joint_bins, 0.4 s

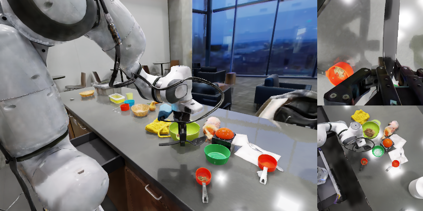R joints 11 -6 -8 -141 -1 135 52, 465 18 121, -1 -1 -100, 76 66 -1, 18. Camera -22 -364 526, 64 69 -33, 72 -70 -7

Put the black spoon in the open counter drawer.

161 120 151 118 133 128 93 1
